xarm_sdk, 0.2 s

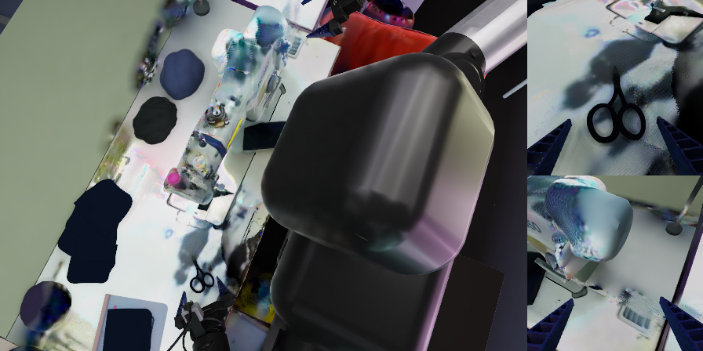R 246 -520 198, 71 38 -60, 49 -87 2, 103. L 234 291 21, 58 -54 -60, -69 -73 0, 103. Camera 133 57 899, 7 -16 -98, -92 -39 0
right.set_servo_cartesian([246.3, -520.0, 198.5, 178.4, -53.5, 30.5])
right.set_gripper_position(850)
left.set_servo_cartesian([233.5, 291.3, 21.0, -179.6, -52.9, -43.6])
left.set_gripper_position(850)

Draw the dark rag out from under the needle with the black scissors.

left.set_servo_cartesian([233.4, 290.2, 17.9, -179.8, -53.0, -43.4])
